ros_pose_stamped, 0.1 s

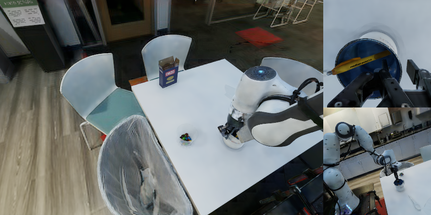R 476 133 73, -3 -13 -99, 17 98 -14, 35. Camera 294 569 662, 58 -30 -76, -44 -90 2
pose: {position: {x: 0.4758, y: 0.1329, z: 0.0733}, orientation: {x: -0.085, y: -0.994, z: 0.068, w: 0.009}}
gripper: {position: 0.0353}

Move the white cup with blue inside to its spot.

pose: {position: {x: 0.4756, y: 0.1332, z: 0.0732}, orientation: {x: -0.084, y: -0.994, z: 0.067, w: 0.009}}
gripper: {position: 0.0318}
